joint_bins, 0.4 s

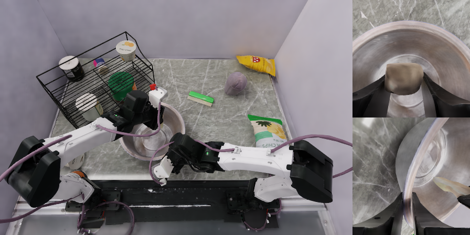R joints 66 81 44 -13 -2 -71, 169 12 101, 24 61 -76, 59 53 61, 15. L joints -36 82 49 -5 5 0, 308 65 138, 58 -54 -61, -65 -76 5, 44. Camera -123 8 861, 51 -2 -86, -1 -100 2

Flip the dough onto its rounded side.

128 128 128 128 128 128 20 136 118 54 246 137 117 123
